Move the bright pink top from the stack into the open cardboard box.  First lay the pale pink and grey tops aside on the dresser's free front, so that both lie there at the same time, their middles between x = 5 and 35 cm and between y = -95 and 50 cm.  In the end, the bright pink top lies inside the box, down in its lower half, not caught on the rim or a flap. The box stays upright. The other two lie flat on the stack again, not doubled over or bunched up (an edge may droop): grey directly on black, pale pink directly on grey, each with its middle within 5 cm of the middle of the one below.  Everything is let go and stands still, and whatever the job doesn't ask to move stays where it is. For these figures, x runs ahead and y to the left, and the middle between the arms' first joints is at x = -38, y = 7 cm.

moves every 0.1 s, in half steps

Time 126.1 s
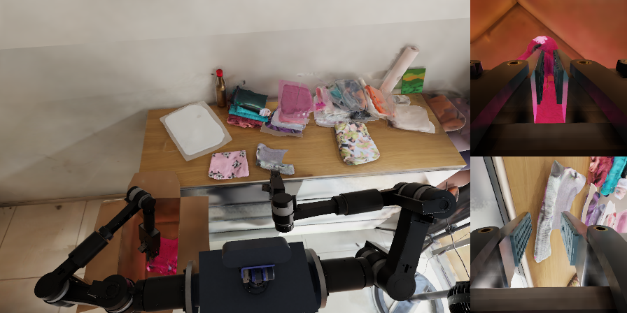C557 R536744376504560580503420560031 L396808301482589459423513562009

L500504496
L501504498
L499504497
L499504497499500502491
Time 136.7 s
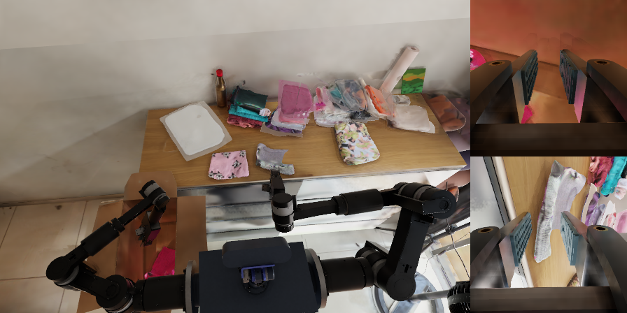C557 R536744376504560580503420560031 L383807322453586479460500592023

L496500500
hold
hold
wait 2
L528470500501494487500
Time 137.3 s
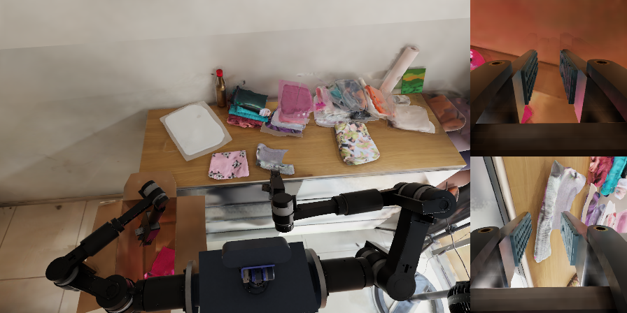C557 R536744376504560580503420560031 L383806322454587479459500591023

L556440499501488475500
L562430501503486471500
L559430504501486470500
L548424510507486472500
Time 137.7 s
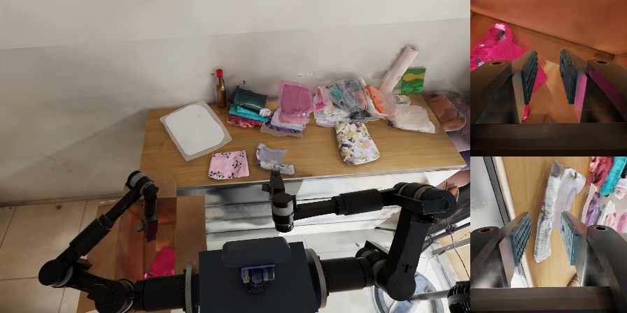C557 R536744376504560580503420560031 L395792323475594477452508587023

L539418515511486477500
L524408522517490483500
L512402530521492489500
L505400530523492490500
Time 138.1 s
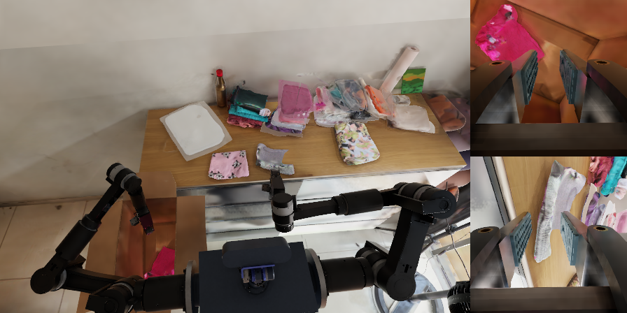C557 R536744376504560580503420560031 L400773328488599489446503584023

L503400525524494488500
L504398517524496488500
L506396513526496489500
L507396505527498487500
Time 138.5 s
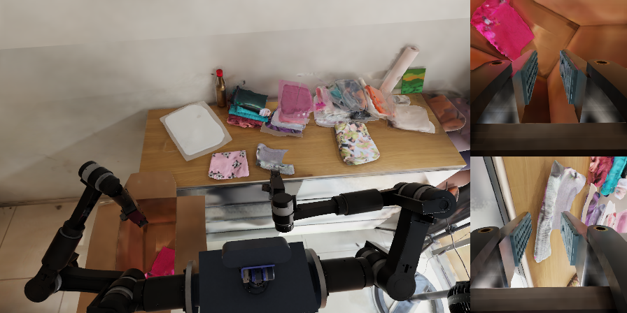C557 R536744376504560580503420560031 L401751331496600506444493582023

L508396497527500485500
L511396489529502486500
L511398483529504488500
L513402473529506488500
